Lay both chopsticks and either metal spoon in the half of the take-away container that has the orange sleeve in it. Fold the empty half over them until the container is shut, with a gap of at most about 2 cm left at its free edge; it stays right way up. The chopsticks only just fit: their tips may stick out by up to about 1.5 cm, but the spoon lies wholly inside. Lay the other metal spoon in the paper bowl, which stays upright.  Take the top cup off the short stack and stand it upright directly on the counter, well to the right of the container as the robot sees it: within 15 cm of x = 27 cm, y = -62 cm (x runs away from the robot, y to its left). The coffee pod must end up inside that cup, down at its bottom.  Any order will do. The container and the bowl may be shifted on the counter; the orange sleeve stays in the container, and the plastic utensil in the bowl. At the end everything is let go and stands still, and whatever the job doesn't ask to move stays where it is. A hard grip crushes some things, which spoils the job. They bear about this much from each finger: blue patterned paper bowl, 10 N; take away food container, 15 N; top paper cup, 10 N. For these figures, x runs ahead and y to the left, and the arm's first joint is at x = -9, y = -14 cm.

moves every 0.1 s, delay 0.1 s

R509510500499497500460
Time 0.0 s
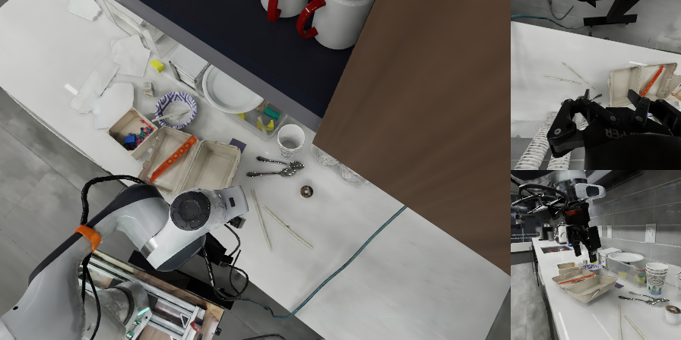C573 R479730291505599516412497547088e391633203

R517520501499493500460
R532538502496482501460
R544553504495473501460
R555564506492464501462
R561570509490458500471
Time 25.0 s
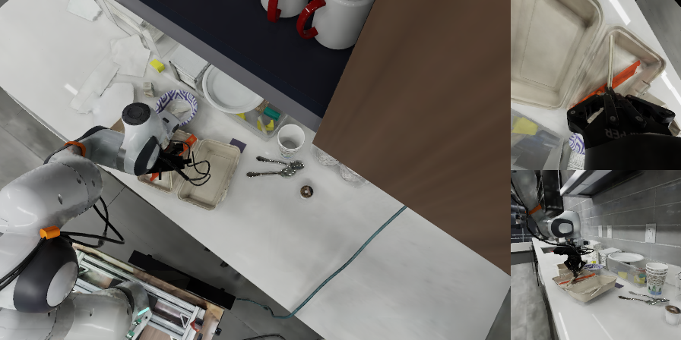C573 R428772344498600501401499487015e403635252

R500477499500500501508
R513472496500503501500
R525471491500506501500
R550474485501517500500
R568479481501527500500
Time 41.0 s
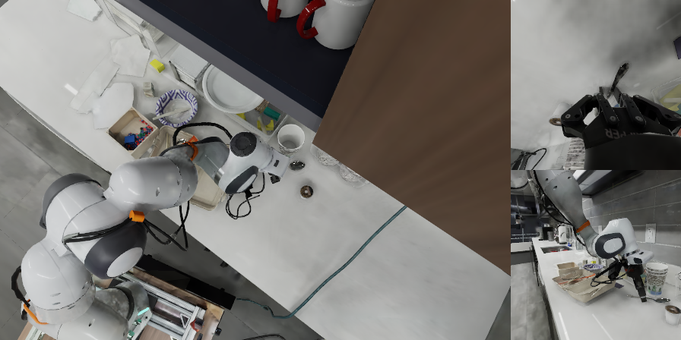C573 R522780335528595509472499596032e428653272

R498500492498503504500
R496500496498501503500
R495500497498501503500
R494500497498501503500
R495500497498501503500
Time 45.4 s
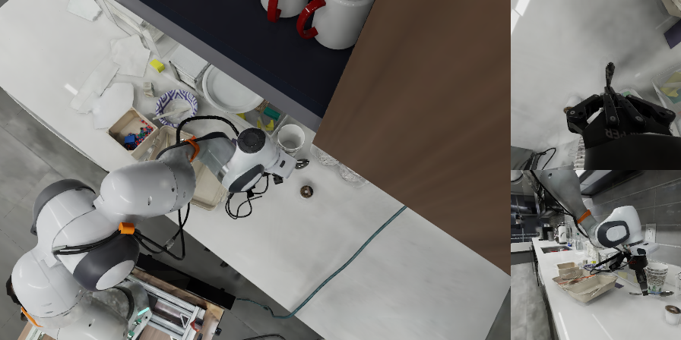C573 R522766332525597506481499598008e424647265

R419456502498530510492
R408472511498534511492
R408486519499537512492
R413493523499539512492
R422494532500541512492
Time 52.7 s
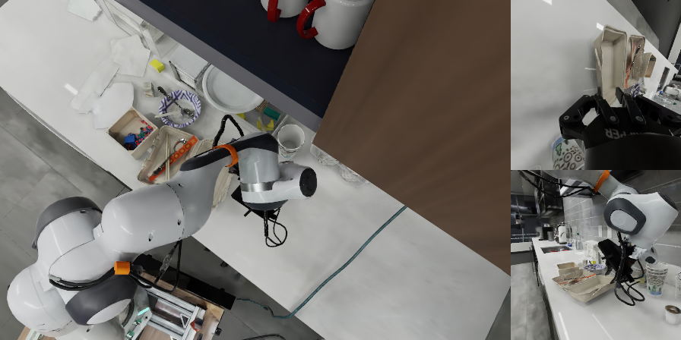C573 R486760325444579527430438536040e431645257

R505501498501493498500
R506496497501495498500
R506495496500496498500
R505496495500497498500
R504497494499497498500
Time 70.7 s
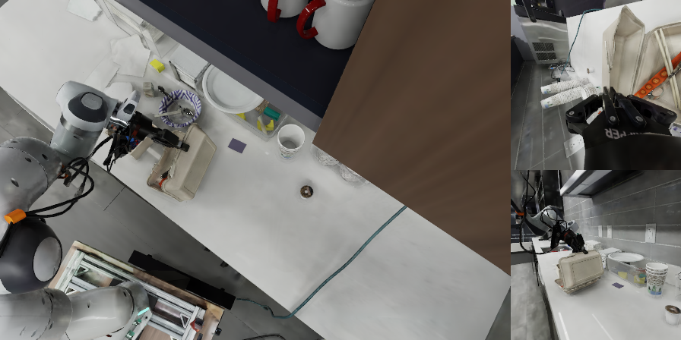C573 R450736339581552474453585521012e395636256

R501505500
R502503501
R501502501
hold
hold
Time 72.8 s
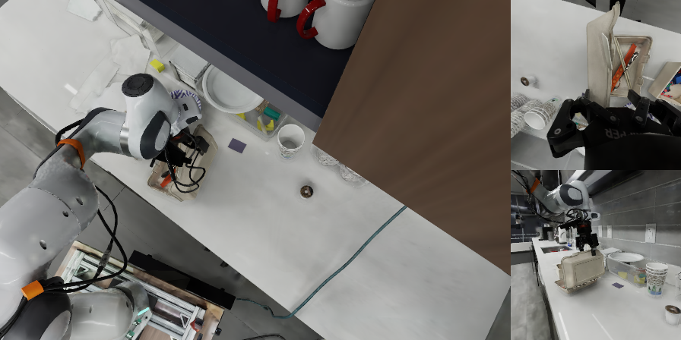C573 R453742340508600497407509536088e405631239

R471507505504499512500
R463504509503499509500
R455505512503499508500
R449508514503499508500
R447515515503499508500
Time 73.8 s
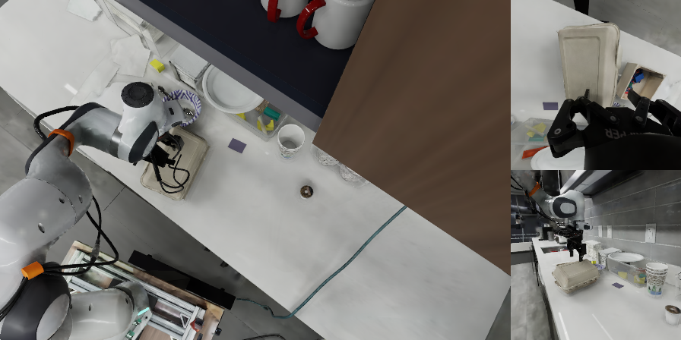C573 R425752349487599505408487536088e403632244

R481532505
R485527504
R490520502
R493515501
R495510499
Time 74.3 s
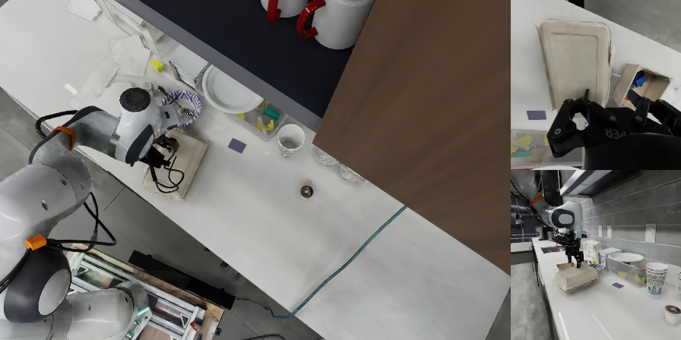C573 R421761351487599504408487536088e401634250

R495507498
R495502498
R495498498
R495495498
R495491498
R495488498
R495485497
R495481496
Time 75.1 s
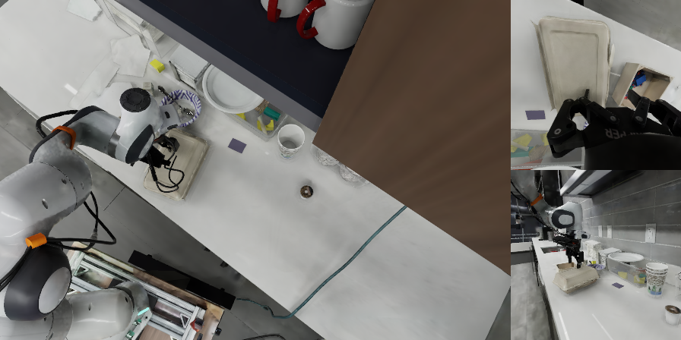C573 R421760352487599506408486536088e401634250

R495478495
R495482493
R495486492
R496491491
R496494491497500500500
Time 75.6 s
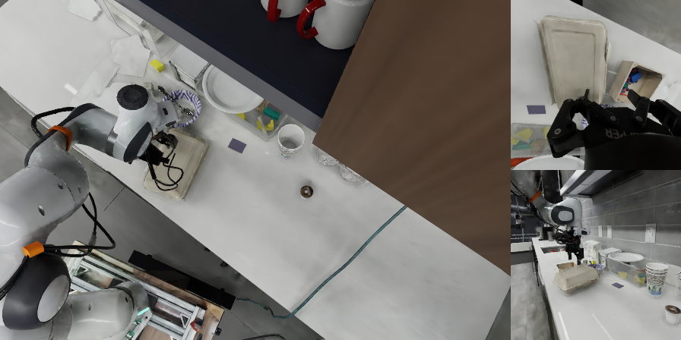C573 R421756353487599508407485535088e402633247

R497496491497500500500
R497496491497500500500
R497496493
R497496495
R498498497
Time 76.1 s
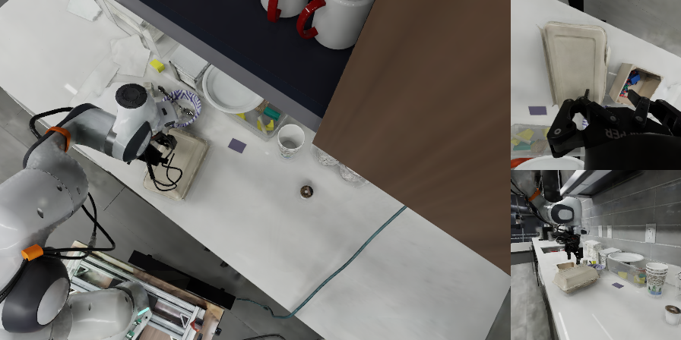C573 R420755351487599505407486535088e402633246

hold
hold
R501502499
hold
hold
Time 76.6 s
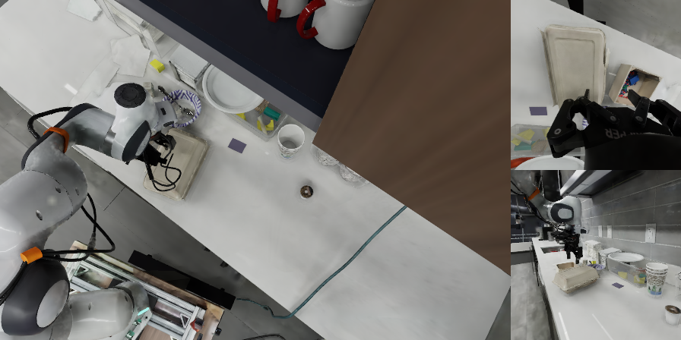C573 R420754350487599505407486535088e402632245

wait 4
R503492501500500499460
R507484502500500499460
R526479503500500499460
R545476504499501498460
R569477504498502497460
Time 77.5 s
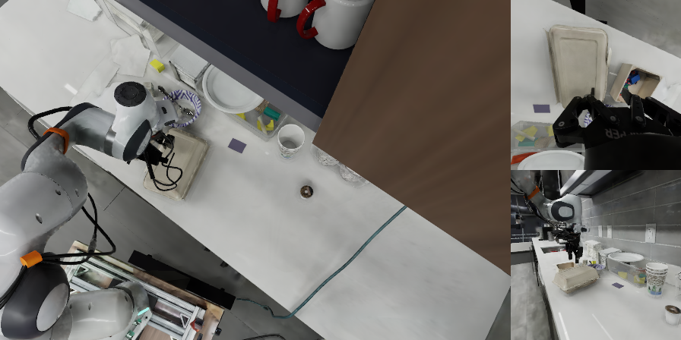C573 R425751351488599505407487536057e403632245

R585480505498501496469
R594485507497501495479
R597490510496500493488
R597493513495500492500
R597494516494500492500
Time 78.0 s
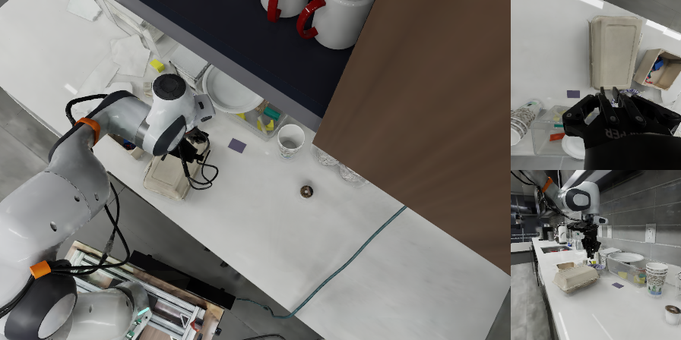C573 R458742350495600505408493540026e407634249

R597493516494500492500
R598491517493500492500
R598491516494500493500
R598492517494500494500
R595495517495500495500
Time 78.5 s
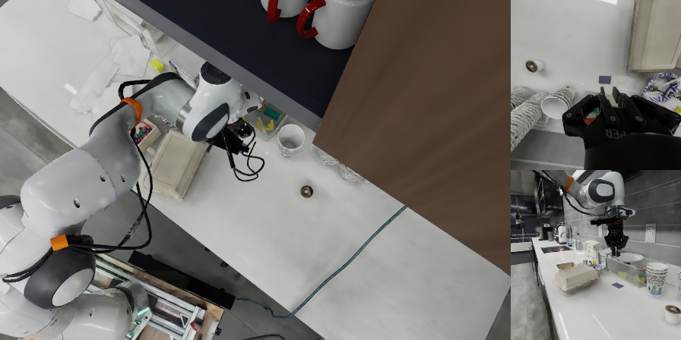C573 R493737351506600499410505543026e413642262

R592499518496499496500
R574508518497499498500
R558515518497498499500
R534516518498498501500
R516514517499497502500
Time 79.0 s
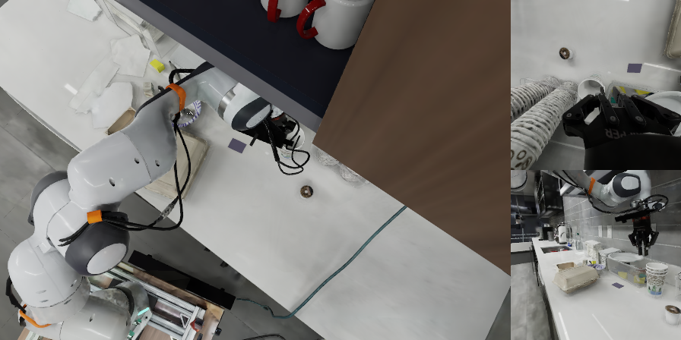C573 R520736352512599495411513545026e423652274

R505510516500497503500
R500507513501497503500
R499506511501497503500
R499506509502498503500
R500507507501498503500
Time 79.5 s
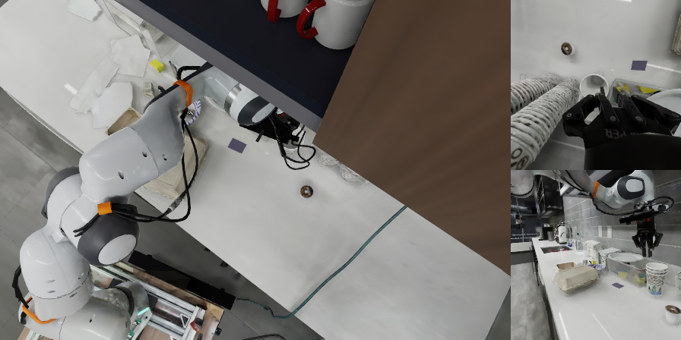C573 R521737355511599495411512543026e425656277

R501506504
R501504502
R501501502
hold
R499498500
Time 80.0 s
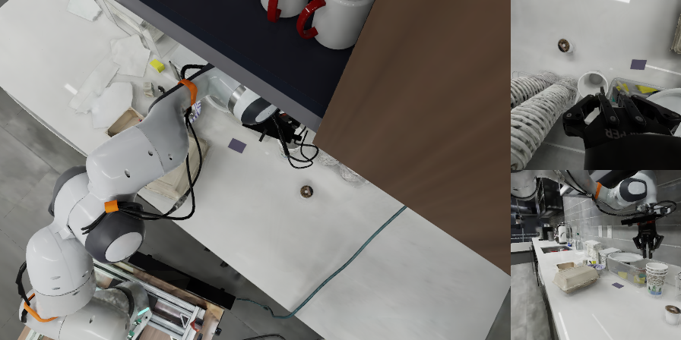C573 R521739356509599495410511542026e427658278

R499499499
hold
R499500498
R499500498
R499500498
R499500498
R499500498
R500510500
R500520501
R501526502
R502530504
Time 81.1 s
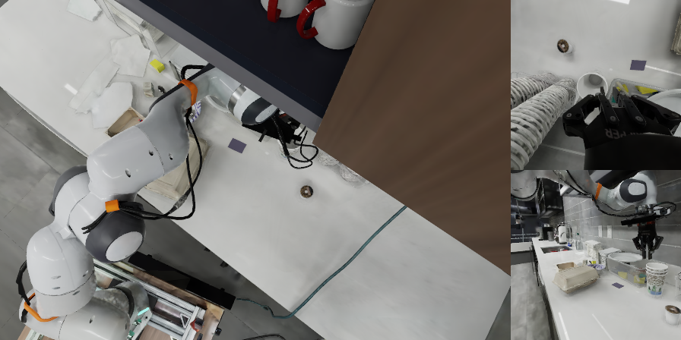C573 R520741355508599494410510542026e427658279

R504523505
R505515505
R505507505503500498500
R505502506503500498500
R504501506503500498500
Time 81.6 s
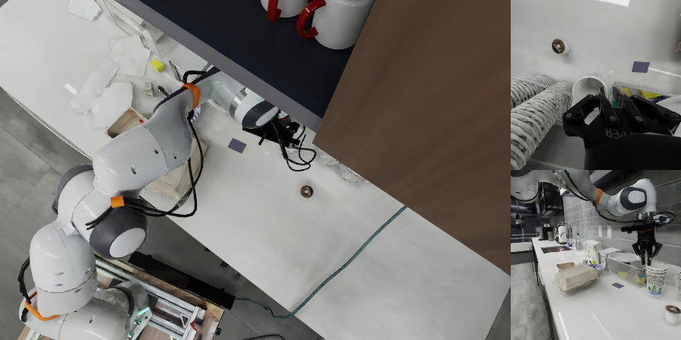C573 R521747355508599494410510542026e427660280

R502502504
R501502502
hold
hold
hold
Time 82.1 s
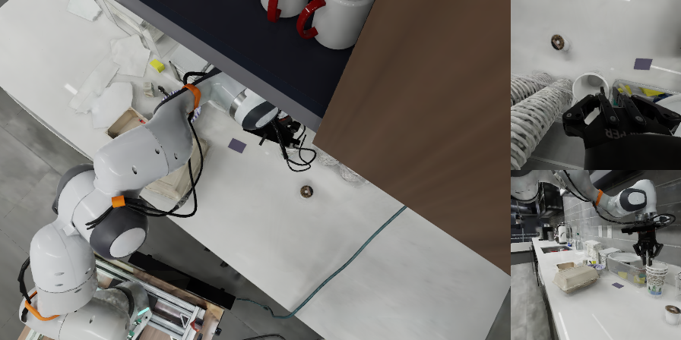C573 R522747356510599495410511542026e427660280

hold
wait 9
R499500500500500500474
R500500500500500500474
R500500500500500500477
R500500500500500500487
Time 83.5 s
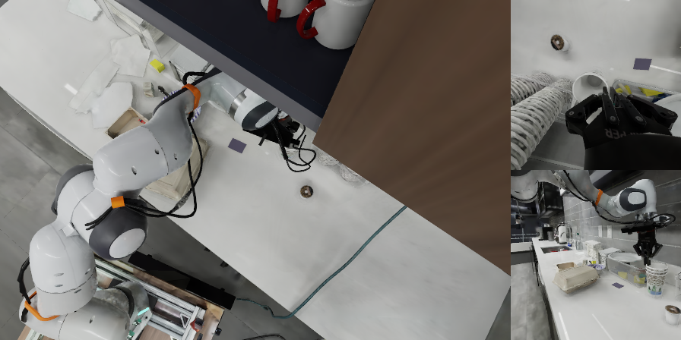C573 R521747356509599496410510542005e427660280

R500500500499500500495
R500500500499500500495
R500500500499500500495
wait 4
R501491500
R501482500
R501465500
R501451498
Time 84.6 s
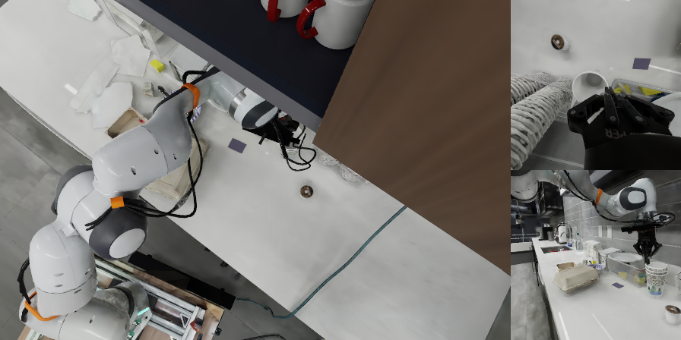C573 R521744357509600496410510542005e427659279

R501440497
R502435496
R502442496
R503452496
R504472497
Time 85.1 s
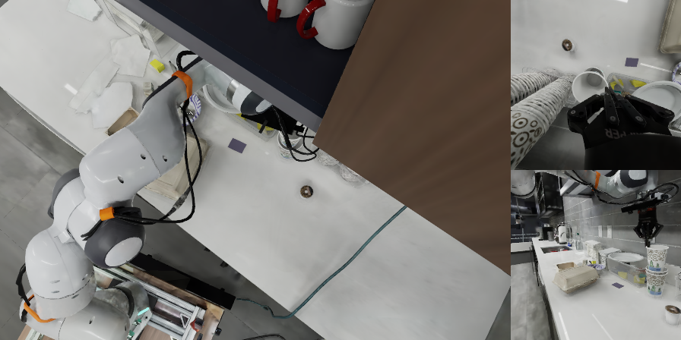C573 R520722357508600497409508541005e428656276

R504487497498501498495
R504497498498501499495
R503501497497501499495
R503501498497501499495
R503501498497501499495
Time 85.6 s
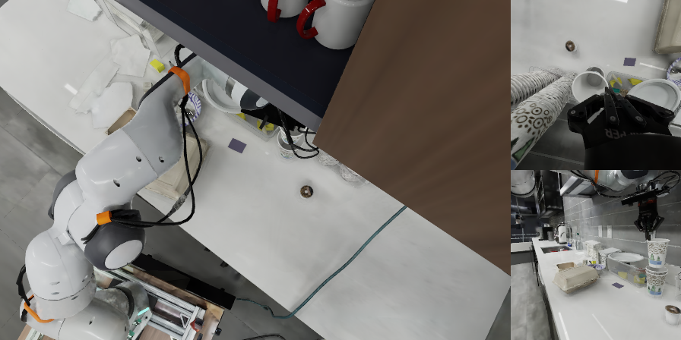C573 R521719357508600497409509541005e428656276

R503501499
R503501500
R503501501
R502501501
hold
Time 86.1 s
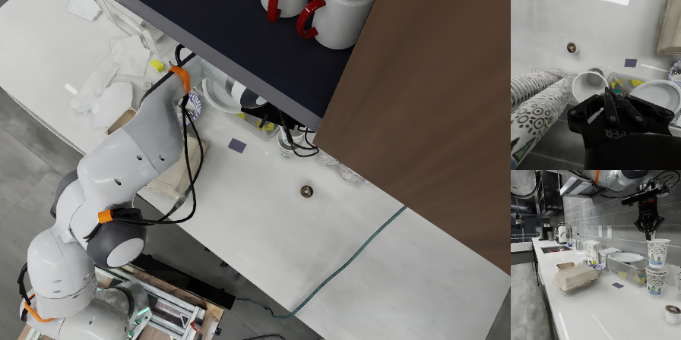C573 R521719357509599495410510542005e429657276

hold
hold
hold
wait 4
R501500484
R504500469
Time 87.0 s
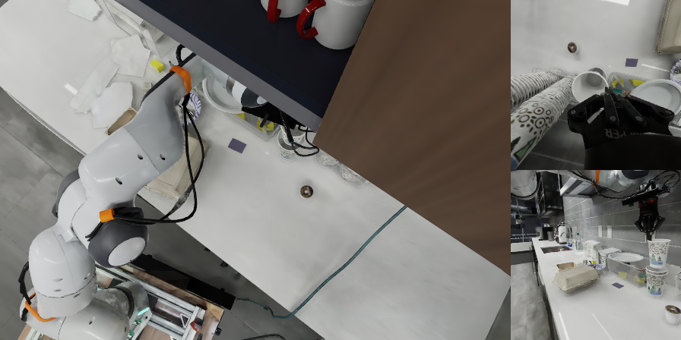C573 R522719356509599495410511542005e429656275

R506501445
R506500429
R504507419503498500495
R500514415504497501495
R496527417505496501495
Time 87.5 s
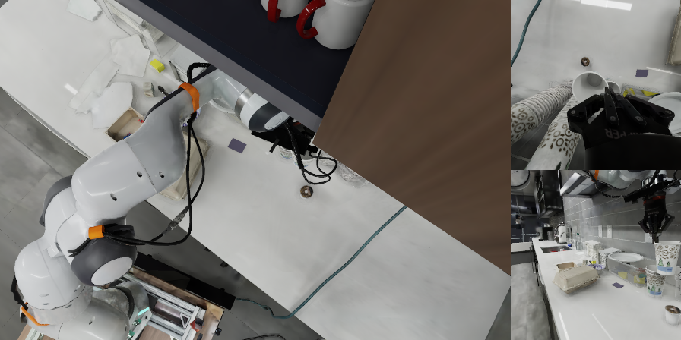C573 R530720332510599491412513545005e426649267

R493537420505496501495
R492542423504496501495
R493543424504496501495
R495541426504495500495
R497539427505495500495
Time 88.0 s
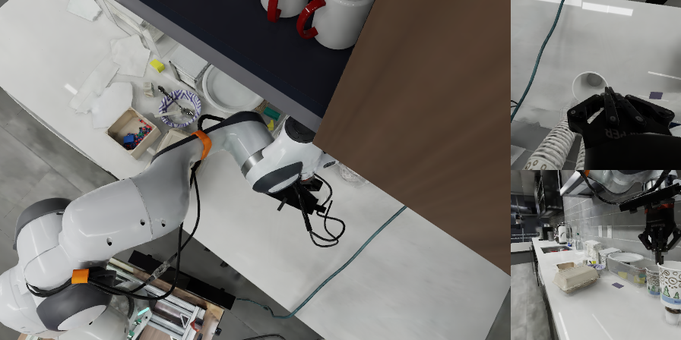C573 R533733301509599491412512545005e423640254

R496537436505496499495
R496535445505496499495
R494533466504496499495
R493530484504496498495
R493526498504496498495
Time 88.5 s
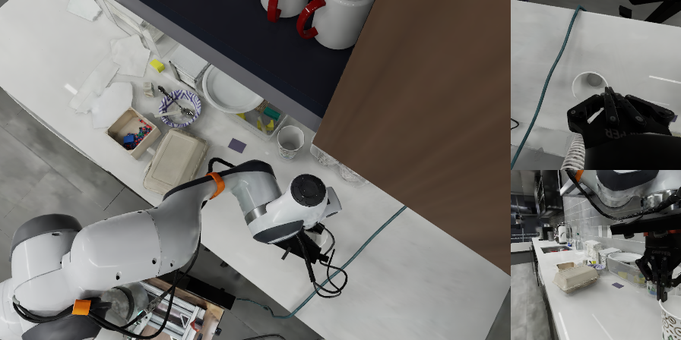C573 R534746279508599491411511545005e424638247

R494522505504496498495
R496520507504497498495
R498520508504497498495
R499516508504498499495
R499512507504498499495
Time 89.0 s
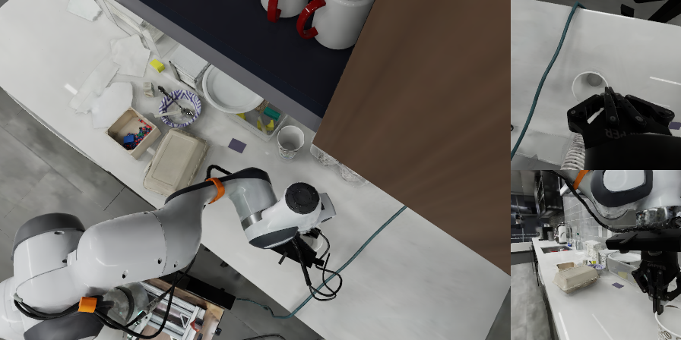C573 R533752279508599492411511544005e424638248

R500507507504498499495
R500505506504497498495
R500504506504497498495
R500504506504498498495
R499504505503498499495
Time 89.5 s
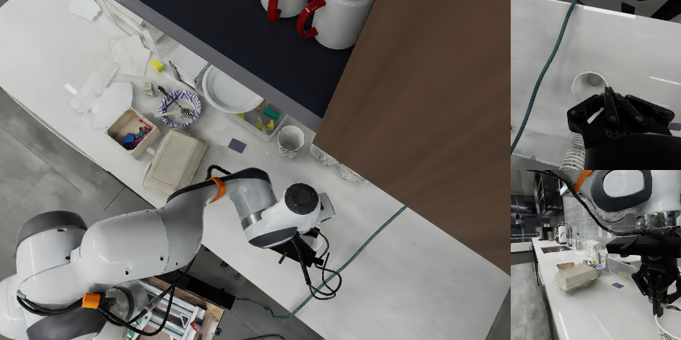C573 R533754280509599493410511543005e425638249

R498502503
R498501502
R497501501
R496501501
R496501501
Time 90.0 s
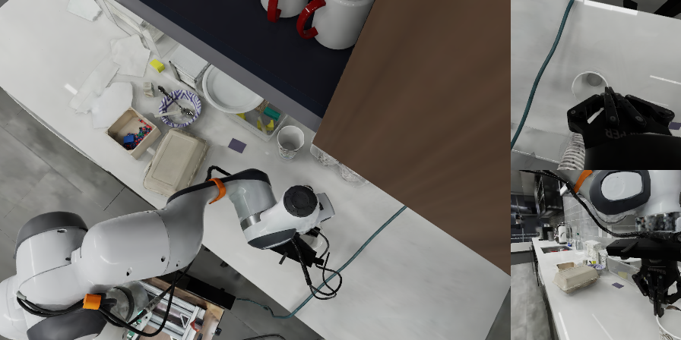C573 R534754280510599495410511542005e425638248

R497501501
R497501501
R497501501
R498501500
R498501500
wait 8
R499501499500501501540
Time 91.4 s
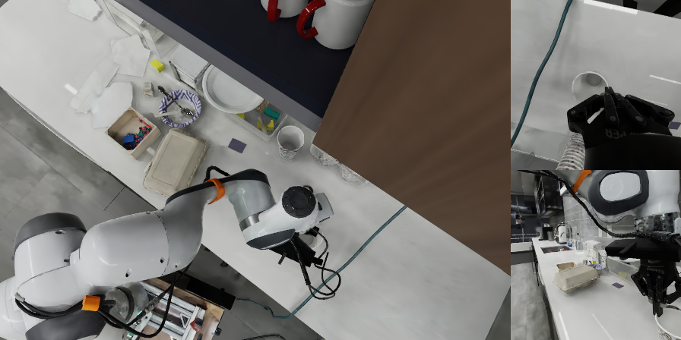C573 R533754281510599495410511542005e424638248

R499501499500501501540
R500500499500500500540
R505496499499500499540
R507493500500500498540
R508493500500500498532
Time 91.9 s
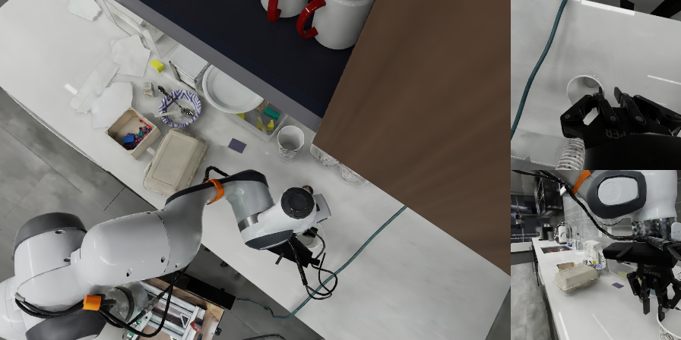C573 R531756281508600496410509542042e424638248

R507493500500500498523
R506495499500500499514
R504497498499500499506
R502499497
R501500497
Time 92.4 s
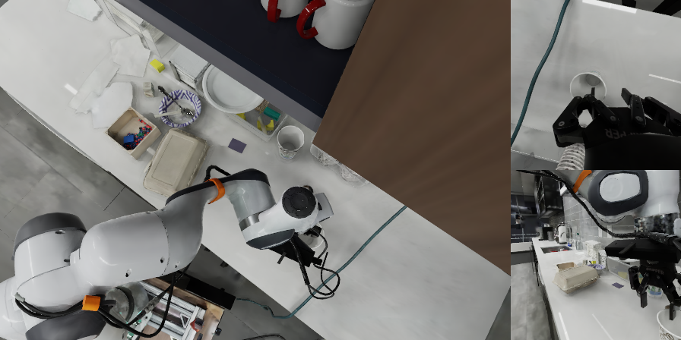C573 R533754281509599496410510543066e424638248

R500500498
hold
hold
hold
hold
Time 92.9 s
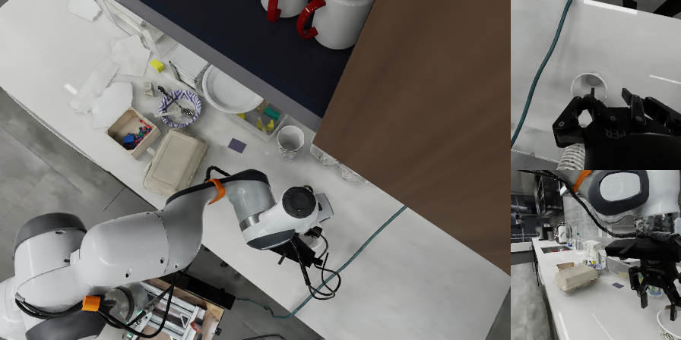C573 R533754280510599495410511542066e424638248

R499490501
R499478501
R504476514501500501500
R508478526502500502500
R515491547502501504500
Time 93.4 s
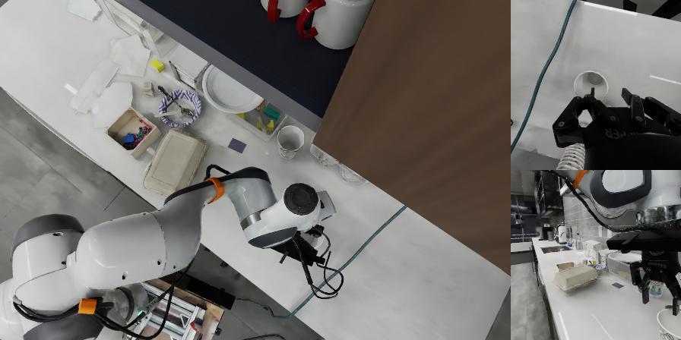C573 R534748282510599495410511542066e425639249

R522505565503501506500
R527526575503501507500
R532543576502500507500
R530554561501500507500
R527557548501500506500
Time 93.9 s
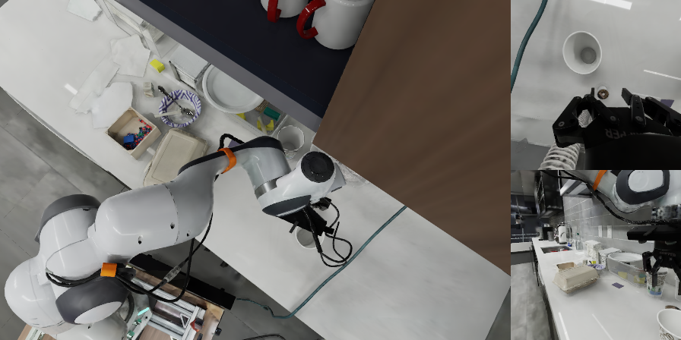C573 R540752305504600499410504543066e431647260

R520542529501500504500
R514525517502499503500
R508510510503499502500
R504502508503499502500
R501500507504499502500
